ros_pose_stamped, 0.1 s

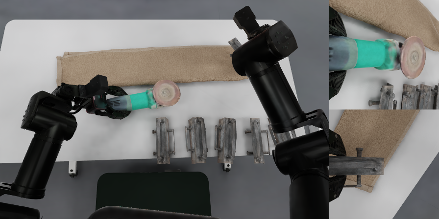R 608 -340 100, 39 -10 -92, 47 -83 29, 34. L 446 92 22, 15 -71 -69, -98 -20 0, 59. Camera 152 -2 858, 31 -5 -95, -1 -100 4
right_pose: {position: {x: 0.6077, y: -0.3397, z: 0.0999}, orientation: {x: 0.941, y: 0.269, z: 0.177, w: 0.102}}
right_gripper: {position: 0.0344}
left_pose: {position: {x: 0.4458, y: 0.0923, z: 0.0223}, orientation: {x: 0.713, y: -0.581, z: 0.304, w: 0.248}}
left_gripper: {position: 0.0592}

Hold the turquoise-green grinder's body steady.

right_pose: {position: {x: 0.6228, y: -0.3543, z: 0.0776}, orientation: {x: 0.958, y: 0.192, z: 0.181, w: 0.112}}
right_gripper: {position: 0.0000}
left_pose: {position: {x: 0.4457, y: 0.0925, z: 0.0224}, orientation: {x: 0.713, y: -0.581, z: 0.304, w: 0.248}}
left_gripper: {position: 0.0177}
